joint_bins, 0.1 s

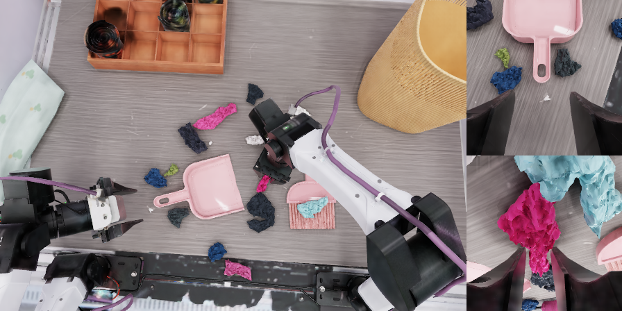R joints 35 114 76 -53 0 60, 254 -81 15, -2 0 -100, -39 -92 1, 27. L joints 8 46 32 -58 55 67, 155 203 120, 28 -79 -54, -94 -34 1, 57. Camera 161 -1 751, 18 1 -98, 7 -100 0

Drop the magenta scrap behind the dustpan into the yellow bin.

128 127 127 128 129 128 40 129 128 128 126 129 128 164
